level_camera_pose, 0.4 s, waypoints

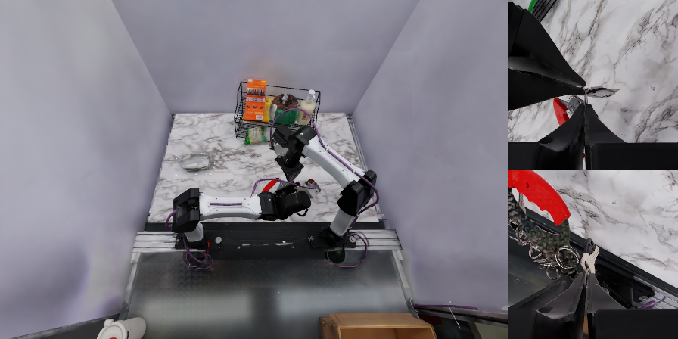R 153 761 377, -12 99 -3, 84 12 54, 3. L 148 762 343, 43 46 78, 59 51 -63, 1. Camera 956, 1 87 49, 100 -1 0
R538690344488599497584512554003 L537691336543546578559551437001

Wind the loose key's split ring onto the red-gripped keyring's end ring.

R538691345488599495584512553000 L537690336542545579561551439000
